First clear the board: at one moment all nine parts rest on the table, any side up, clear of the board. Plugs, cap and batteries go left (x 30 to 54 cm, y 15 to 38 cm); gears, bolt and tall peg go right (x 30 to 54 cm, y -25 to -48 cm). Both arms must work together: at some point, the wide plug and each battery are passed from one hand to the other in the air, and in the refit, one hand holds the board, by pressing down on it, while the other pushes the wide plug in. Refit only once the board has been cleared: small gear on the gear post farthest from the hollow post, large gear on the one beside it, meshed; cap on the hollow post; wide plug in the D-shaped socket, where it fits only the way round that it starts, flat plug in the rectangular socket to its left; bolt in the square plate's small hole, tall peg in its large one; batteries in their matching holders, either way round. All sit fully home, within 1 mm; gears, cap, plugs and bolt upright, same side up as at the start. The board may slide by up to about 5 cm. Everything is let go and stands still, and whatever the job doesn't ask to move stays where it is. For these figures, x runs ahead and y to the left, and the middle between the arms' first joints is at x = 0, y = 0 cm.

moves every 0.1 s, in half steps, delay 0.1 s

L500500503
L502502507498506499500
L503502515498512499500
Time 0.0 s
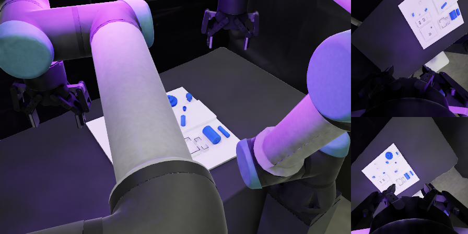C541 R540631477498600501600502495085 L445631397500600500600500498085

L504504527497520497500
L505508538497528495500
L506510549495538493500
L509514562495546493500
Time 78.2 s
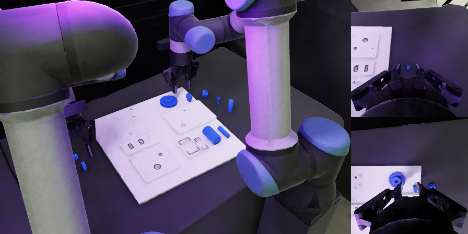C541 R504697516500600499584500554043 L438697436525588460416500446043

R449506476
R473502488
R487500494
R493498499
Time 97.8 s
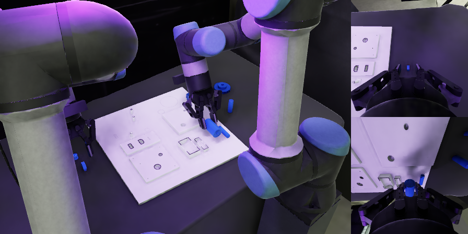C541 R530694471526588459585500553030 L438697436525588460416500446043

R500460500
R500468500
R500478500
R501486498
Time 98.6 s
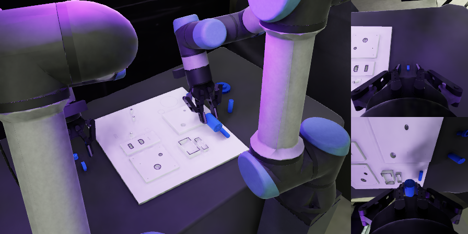C541 R531689471526588459585500553030 L438697436525588460416500446043

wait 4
R497500500
R493502502503504500490
R485504506506510499490
R474508510510518500490
R461510512513526500490
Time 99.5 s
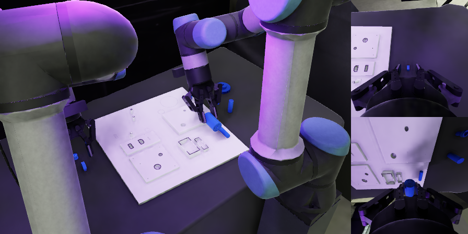C541 R529689471525588460586499551030 L438697436525588460416500446043

R448514516517534498490
R437516520518542500490
R425518521521550499490
R416518524523556501490
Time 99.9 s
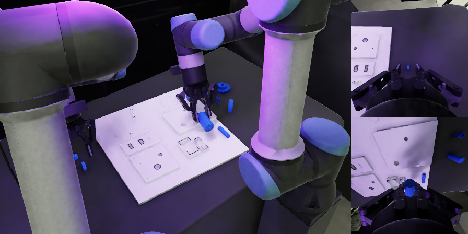C541 R523691473519591463593495537030 L438697436525588460416500446043

R407518525523562501490
R399516525522568502490
R389516525520572504490
R383514523518576507490
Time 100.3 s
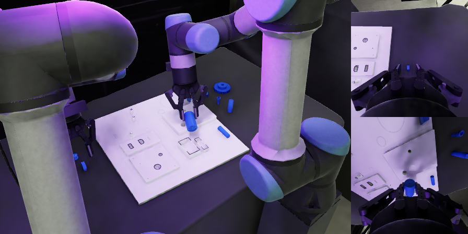C541 R512692476510594469599493511030 L438697436525588460416500446043

R378512522516578508490
R373508519512580510490
R371506515511582512490
R369502511507582514490
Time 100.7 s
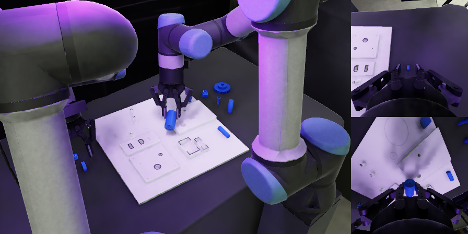C541 R497693479497597474598497478030 L438697436525588460416500446043

R369498508503582515490
R370496504499580517490
R372492501494578516490
R376490496490574518490
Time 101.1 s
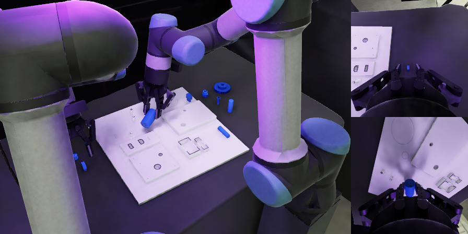C541 R481693480483596479584504446030 L438697436525588460416500446043

R381488493488572518490
R388486488486568517490
R395486486483562517490
R402486484482556516490
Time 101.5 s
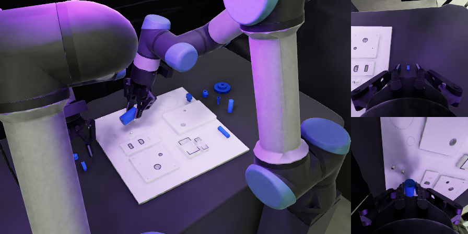C541 R467691479470594482564506424030 L438697436525588460416500446043

R410486483482552516490
R422486482483546514490
R432488482484540513490
R443488484487532510490
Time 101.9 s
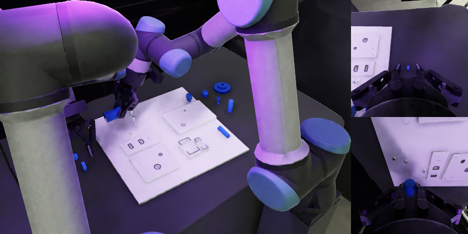C541 R457689478460590483546504412030 L438697436525588460416500446043

R455492486488524508490
R468494489491518505490
R479498493495510503490
R488500495496506502490
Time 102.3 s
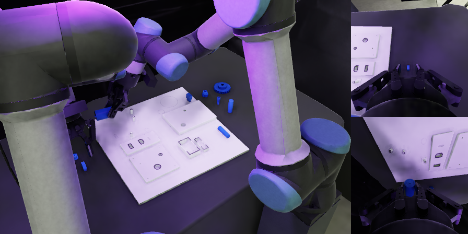C541 R452687476456588483537501407030 L438697436525588460416500446043

R494502498
R496504499
R498504499
R498504499
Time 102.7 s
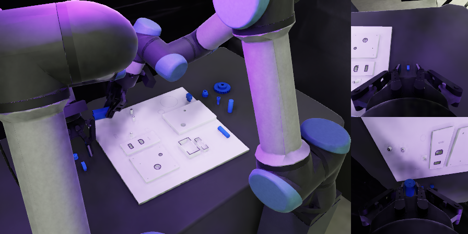C541 R451687476455588483536500407030 L438697436525588460416500446043

hold
hold
L500500503500498500500
L501502508502490501500
L502502520505478504500
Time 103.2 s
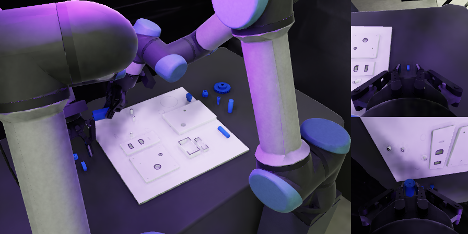C541 R451688476455588483536500407030 L438697437526588460416500445043

L502502533505464507500
L502502545506450508500
L501502555507436511500
L499500567507424511500
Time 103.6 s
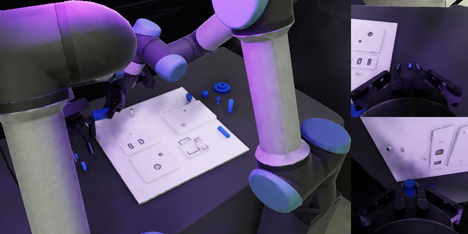C541 R451688476455588483536500407030 L438698440529590466426499433043

L500498575508414509500
L498494581508406506500
L496488587507402504500
L494484589506400499500
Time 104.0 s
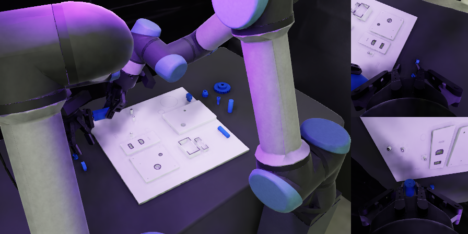C541 R451688476455588483536500407030 L438697449535592481455499411043

L493480587505400497500
L491476586504402493500
L491472580503408490500
L490470575501414486500
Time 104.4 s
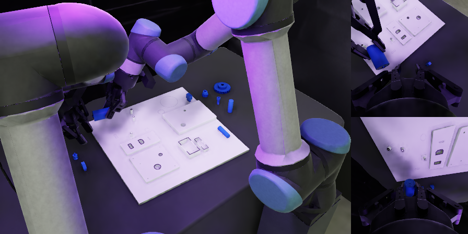C541 R451688476455588483536500407030 L438695460540592499494501400043

L491470568501424486500
L491472558501434486500
L492476545500448487500
L493482533500462490500
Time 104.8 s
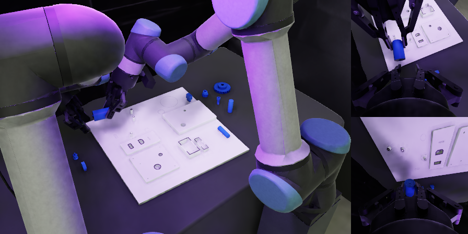C541 R451688476455588483536500407030 L437691467544589512525501403043

L495490522501476493500
L497494513501486496500
L496498507500492497500
L499500504
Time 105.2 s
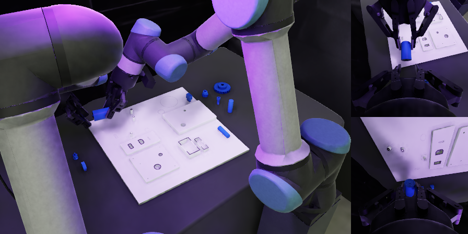C541 R451688476455588483536500407030 L436690470545588517535500406043

hold
hold
hold
hold
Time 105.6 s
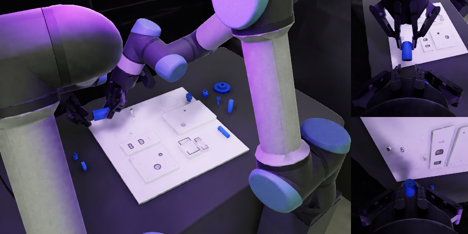C541 R451688476455588483536500407030 L436690470545588517536500407043

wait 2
L515496507
L545490521
L560486528
L555486525
L541488516
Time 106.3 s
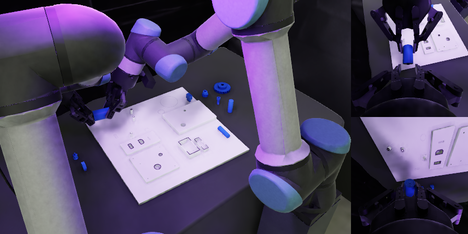C541 R451688476455588483536500407030 L440689472545588517536500407043

L525492508
L514494501
L507496498
L503498497
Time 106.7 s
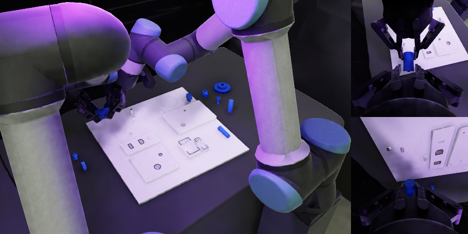C541 R451688476455588483536500407030 L444688474545588517536500407043

hold
L497500497
L496500499
L496500499
L496502499
hold
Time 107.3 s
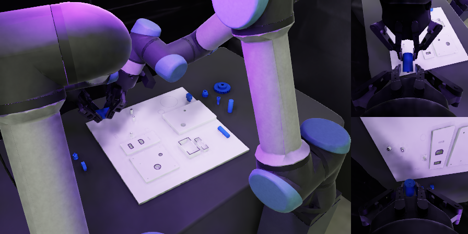C541 R451688476455588483536500407030 L444688473545588517536500407043

hold
hold
L499500502502500501460
L500500503502500501460
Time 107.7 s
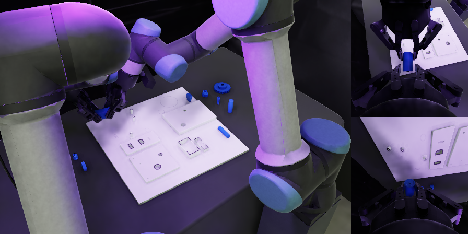C541 R451688476455588483536500407030 L444688473545588517536500407043

L500500503502500501460
hold
L501502498500500500467
L501502498500500500470
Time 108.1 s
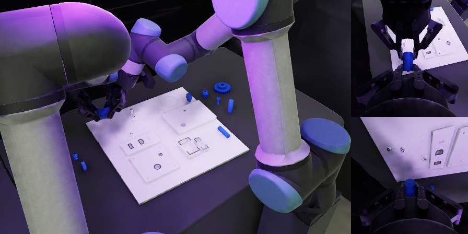C541 R451688476455588483536500407030 L444688473545588518536501407030

L501502498500500500470
L501502498500500500470
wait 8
R500500500500500500514
R500500500500500500513
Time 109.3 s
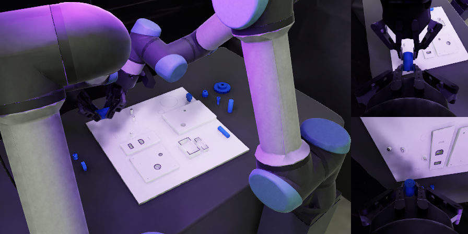C541 R451688476455588483536500407030 L444688474545588518536501407030

R500500500500500500513
R500500500500500500513
R500500500500500500510
hold
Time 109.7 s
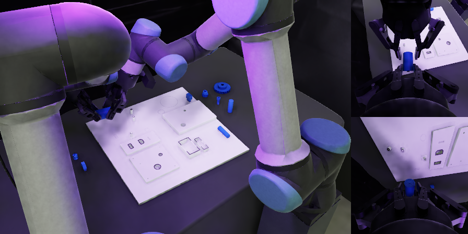C541 R451688476455588483536500407043 L443688474544588518536501407030

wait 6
R504492501
R507484504
R512474505
R516470506
R518466507500500500484
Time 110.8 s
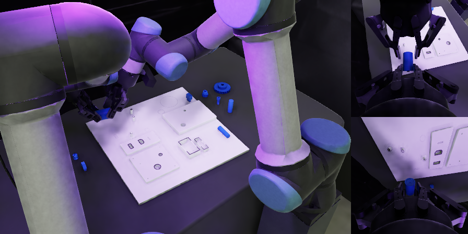C541 R452686476455588483536500407043 L444688473545588518536501407030

R519466508500500500484
R515472507500500500484
R509482505
R506488502500500500495
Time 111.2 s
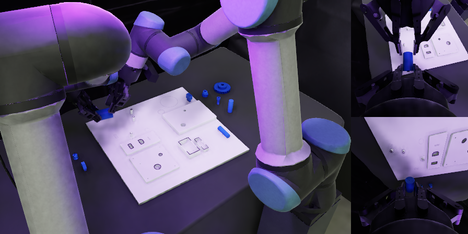C541 R454682477455588483536500407027 L444688473545588518536501407030

R503494503
R502496501
hold
hold
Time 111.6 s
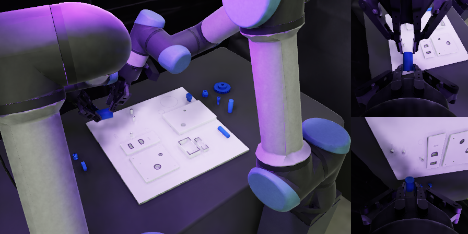C541 R455682477455588483536500407027 L444688473545588518536501407030

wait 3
R502500501
R507504504501496498500
R515508507504492498500
R525512510507488495500
R537518515509482495500
R548522517512476492500
R562526520515470489500
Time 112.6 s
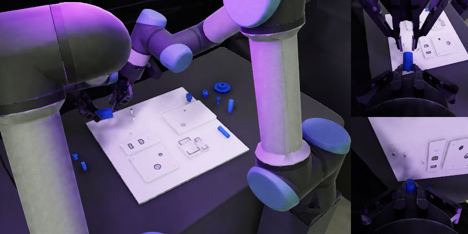C541 R458683479458589483542503409027 L444688473545588518536501407030

R573530521516462487500
R583534522517458486500
R592536524517452486500
R602538521517446483500
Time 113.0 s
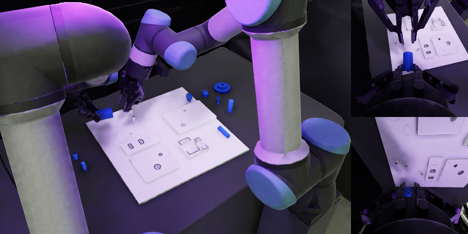C541 R466686481465592483556506417027 L444688473545588518536501407030

R610538521515442481500
R617536519512438482500
R622536515511434480500
R628534512507430482500
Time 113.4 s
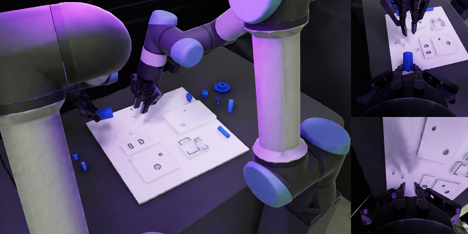C541 R479691484476595482574506434027 L444688473545588518536501407030

R631532507504426483500
R634530501501424483500
R635526497497422485500
R634524494494422485500
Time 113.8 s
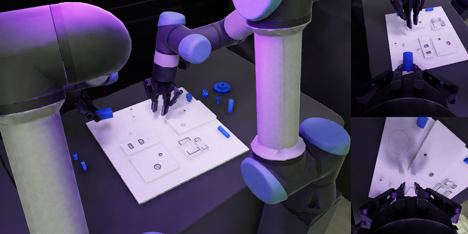C541 R495694485489597478591501459027 L444688473545588518536501407030

R634520491490422487500
R632516487486422489500
R629512482485424490500
R623510480481426492500
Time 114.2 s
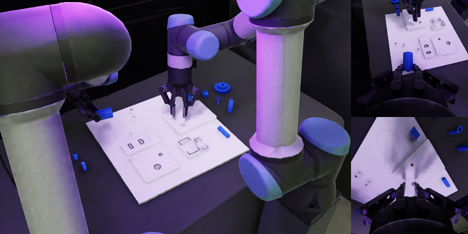C541 R511697484502596473599495491027 L444688473545588518536501407030

R617506477479428493500
R611504475478432495500
R604502474477436497500
R596500475476440498500
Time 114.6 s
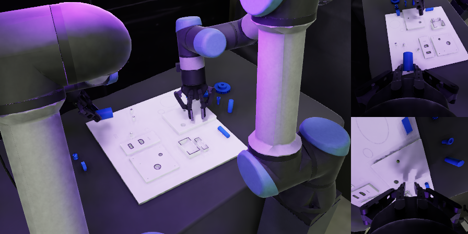C541 R523697482512594468598493518027 L444688473545588518536501407030

R587498476476446501500
R579496477476452501500
R569496479479458501500
R556496482482464500500
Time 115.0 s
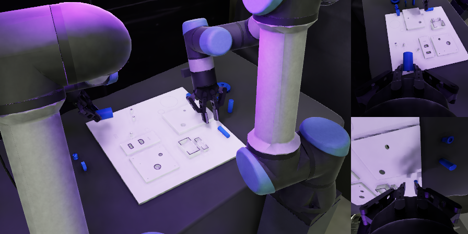C541 R535697479521590462590496543027 L444688473545588518536501407030

R544498484486472501500
R532498490489480501500
R519500492494488501500
R512500495496494499500
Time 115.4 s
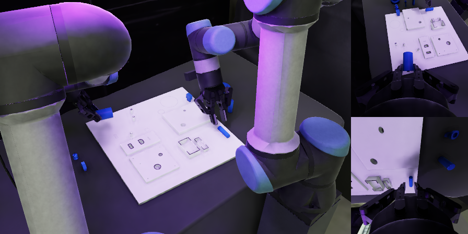C541 R540697477525588460585500552027 L444688473545588518536501407030

R507500498
R504500498
hold
hold
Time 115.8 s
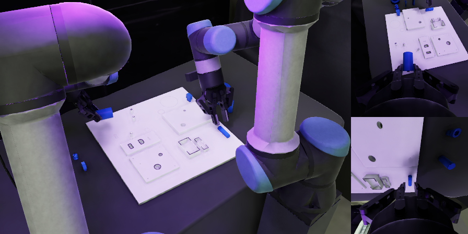C541 R541696477526588459585500553027 L444688473545588518536501407030

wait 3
L500490500
L500482500
L500472500
L500468500
L500464500
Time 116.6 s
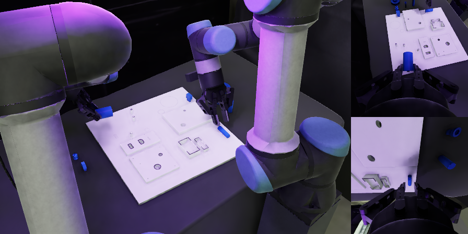C541 R541697477526588459585500553027 L444686473545588518536501407030

L500464500
L500462500
L500462500
L500462500
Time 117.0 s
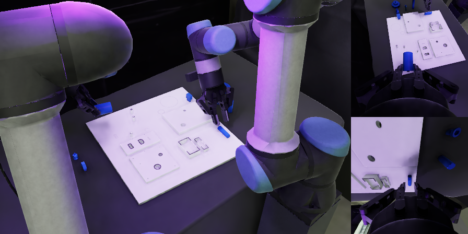C541 R541697477526588459585500553027 L444682473545588518536501407030

L500462500
L499462502
L499462502
L499472502
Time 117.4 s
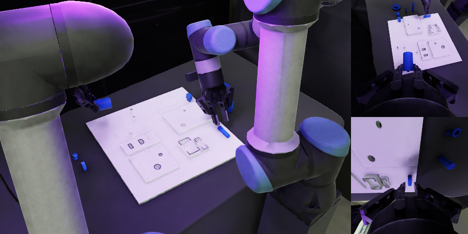C541 R541697477526588459585500553027 L444677473545588518536501407030

L500480500
L500488500
L500494500
hold
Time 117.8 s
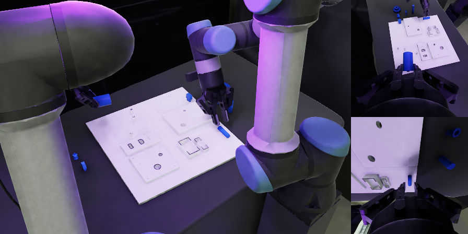C541 R541697477526588459585500553027 L444675473545588518536501407030

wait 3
L498502499
L494506495500506503490
L488512490499512504490
L477522481500520510490
L469530472498528512490
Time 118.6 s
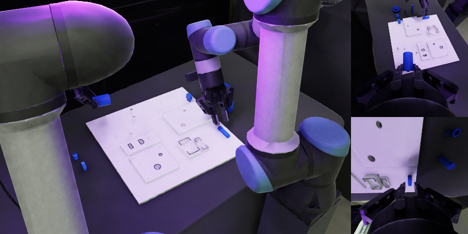C541 R541697477526588459585500553027 L443675473544588516533501406030

L459542461499538514490
L451548452499546514490
L445554444497554516490
L438558436497560516490
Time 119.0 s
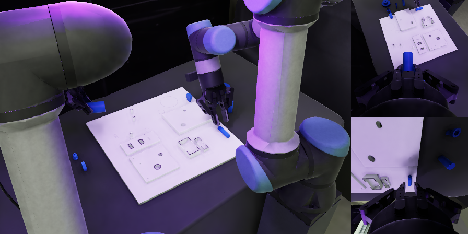C541 R541697477526588459585500553027 L438679468541591510517503402030

L435560428496566515490
L431562423495572512490
L431560417494576511490
L430558412492580506490
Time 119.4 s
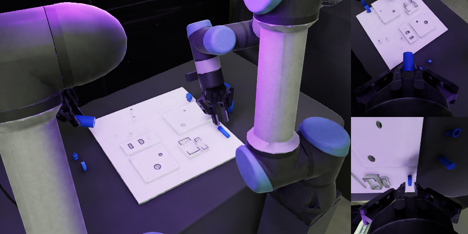C541 R541697477526588459585500553027 L430685460536593498489502401030

L430554409492582504490
L431552407490582500490
L434546407490582497490
L439542408489578491490
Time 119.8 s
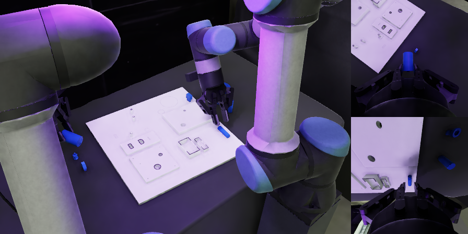C541 R541697477526588459585500553027 L422691449531594484456499410030

L442538410489576488490
L447532417487570487490
L453528422489564485490
L456524430490558487490
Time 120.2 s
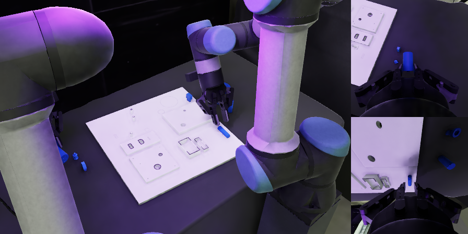C541 R541697477526588459585500553027 L416694439528591471431498428030

L464520440490548487490
L471518450492540488490
L478514464494528492490
L486512476495518493490
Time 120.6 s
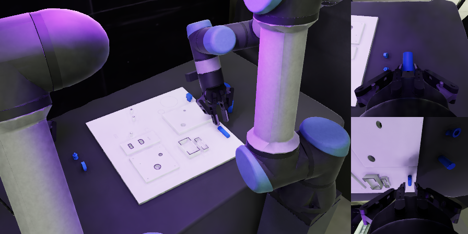C541 R541697477526588459585500553027 L412696433526589462418500443030

L491510485497510497490
L495508491498506499490
L497508495
L498508496
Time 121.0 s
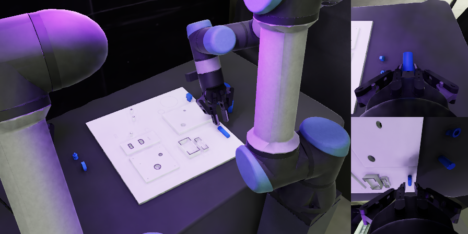C541 R541697477526588459585500553027 L411696431525588461416501446030

L500508497
L501506496
L503506497
L501504498
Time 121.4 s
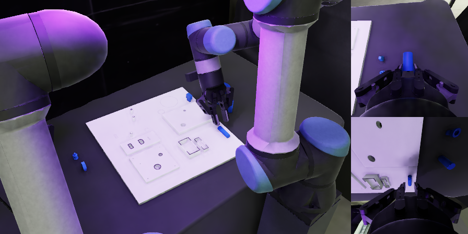C541 R541697477526588459585500553027 L410697431525588460415500447030

hold
hold
hold
hold
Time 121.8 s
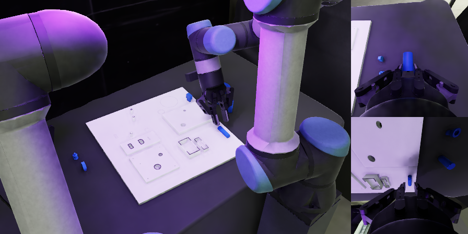C541 R541697477526588459585500553027 L410697431525588460415500447030

hold
L500512500
L500538500
L500550500
L500546500
L500532500
